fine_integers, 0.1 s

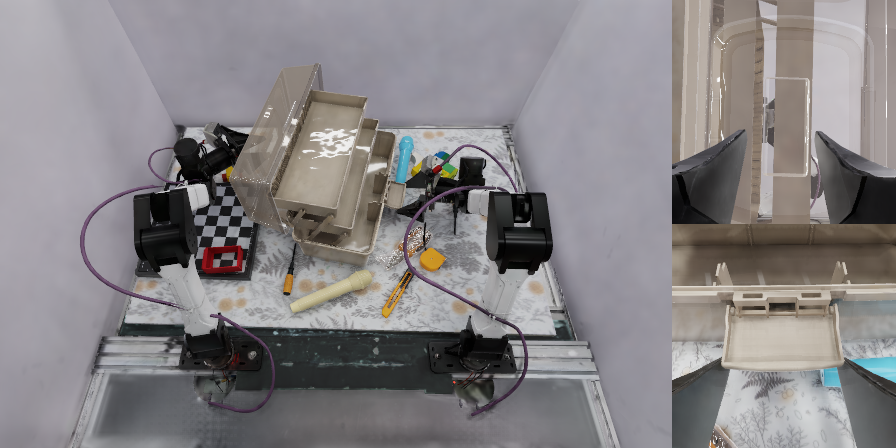R 417 -164 84, 24 95 -20, 97 -24 0, 89. L 491 220 212, 63 -78 1, 4 4 100, 58. Camera -190 -3 947, 52 3 -86, 1 -100 -2
41668,-16366,8389,-15528,-12117,-12696,8867,49055,21954,21227,14745,5715,4921,5801

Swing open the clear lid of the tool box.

41555,-16559,8227,-15634,-12213,-12740,7744,48399,21609,21711,14820,5140,4791,5814
